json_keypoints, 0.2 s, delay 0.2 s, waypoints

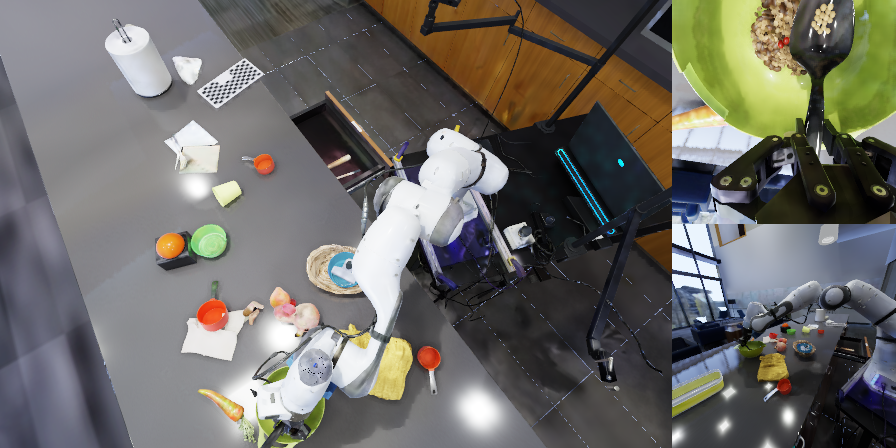R 698 546 98, 38 28 -88, -61 79 -1, 20. Camera 537 491 1119, -11 -42 -90, -97 26 0
{"arm": {"points": [652.5, 511.6, 203.2, 710.4, 529.8, 97.7, 686.2, 561.5, 97.5]}}

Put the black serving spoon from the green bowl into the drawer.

{"arm": {"points": [647.7, 498.2, 285.2, 698.5, 524.0, 179.1, 686.3, 540.3, 179.2]}}
